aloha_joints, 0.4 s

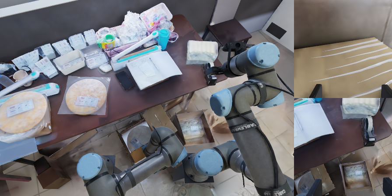R joints -72 -54 -112 -79 83 16, 371 -338 416, 46 0 -89, 0 -100 0, 87. L joints -150 -194 -89 -3 116 93, 160 -36 -566, 23 44 -87, -44 84 31, 87. Camera -105 16 1074, 47 -1 -88, -3 -100 0
[-2.622, -3.389, -1.548, -0.055, 2.033, 1.616, 1.00, -1.261, -0.943, -1.960, -1.372, 1.450, 0.278, 1.00]

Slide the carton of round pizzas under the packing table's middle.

[-2.613, -3.390, -1.553, -0.045, 2.051, 1.628, 1.00, -1.261, -0.943, -1.960, -1.372, 1.450, 0.278, 1.00]
